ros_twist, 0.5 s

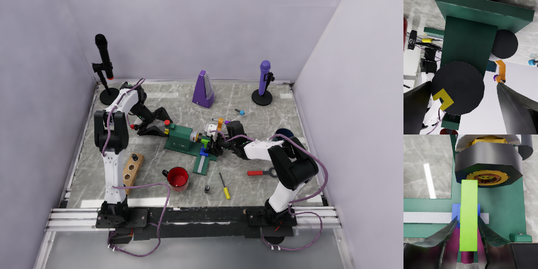R 301 -44 56, 22 84 -50, 97 -26 0, 22. L 375 145 107, -32 -60 -73, 94 -26 -20, 88. Camera -165 17 978, 51 -4 -86, -2 -100 3

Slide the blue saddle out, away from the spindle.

right_twist: {linear: {x: -0.051, y: 0.011, z: -0.004}, angular: {x: -0.02, y: 0.02, z: 0.01}}
right_gripper: {position: 0.000}
left_twist: {linear: {x: 0.001, y: 0.008, z: -0.002}, angular: {x: -0.15, y: -0.53, z: -0.01}}
left_gripper: {position: 0.089}
